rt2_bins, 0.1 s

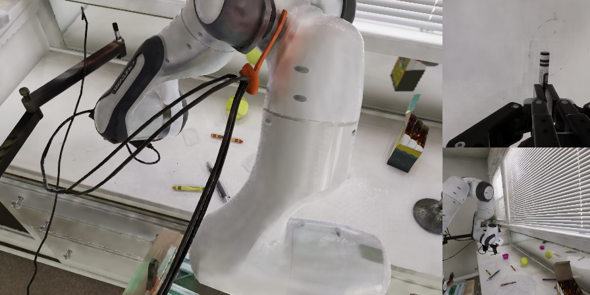R 302 533 48, 1 54 -84, -7 84 54, 8. Camera -219 -1 846, 56 24 -79, 40 -92 0

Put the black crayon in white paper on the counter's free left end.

0 128 131 126 130 129 128 255
